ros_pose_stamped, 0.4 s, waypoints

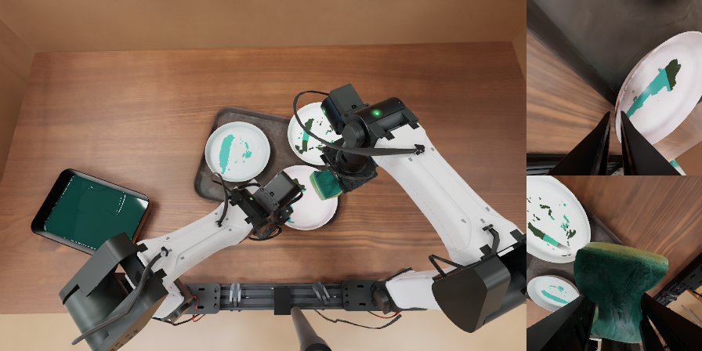R 262 -134 164, -1 0 -100, -88 -48 1, 47. L 192 3 45, 11 -27 -96, 62 -74 28, 14. Camera 61 32 794, 31 1 -95, -2 -100 -1
right_pose: {position: {x: 0.2617, y: -0.1341, z: 0.1639}, orientation: {x: 0.859, y: -0.512, z: -0.003, w: 0.003}}
right_gripper: {position: 0.0470}
left_pose: {position: {x: 0.1915, y: 0.0034, z: 0.0447}, orientation: {x: 0.932, y: 0.332, z: 0.006, w: 0.146}}
left_gripper: {position: 0.0141}

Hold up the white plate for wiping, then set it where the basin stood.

right_pose: {position: {x: 0.2617, y: -0.1341, z: 0.1638}, orientation: {x: 0.859, y: -0.512, z: -0.003, w: 0.003}}
right_gripper: {position: 0.0366}
left_pose: {position: {x: 0.1915, y: 0.0034, z: 0.0447}, orientation: {x: 0.932, y: 0.332, z: 0.005, w: 0.145}}
left_gripper: {position: 0.0000}
